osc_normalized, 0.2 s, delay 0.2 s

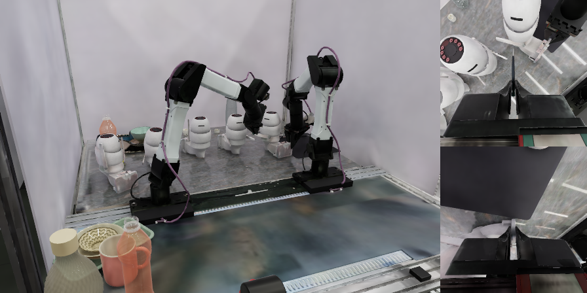R 252 -334 50, 0 -16 -99, -96 -26 4, 10. L 227 -137 149, 61 -49 -62, -67 -74 -7, 7. Camera -951 423 584, 88 -30 -37, -32 -95 0

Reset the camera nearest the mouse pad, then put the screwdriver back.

[0.000, 0.000, 0.000, 0.000, 0.000, 0.000, 1.00, -0.003, 0.007, -0.013, 0.009, 0.008, -0.005, 1.00]
